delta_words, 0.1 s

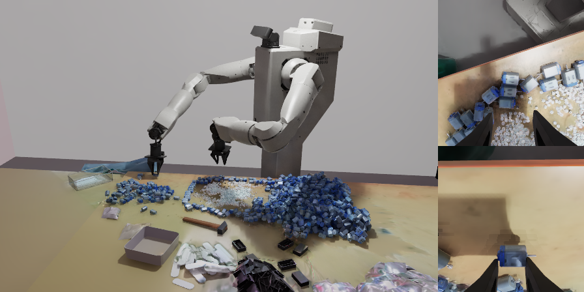R -337 837 1878, -3 97 -23, 99 0 -13, 25. L 11 772 1864, 8 98 19, 90 1 -43, 38. Camera 871, 0 34 94, 100 0 0

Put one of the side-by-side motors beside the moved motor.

R right 2 down 4 near 2 tipaway 0 close 25 L right 7 down 17 away 17 tipnear 1 cw 3 open 1
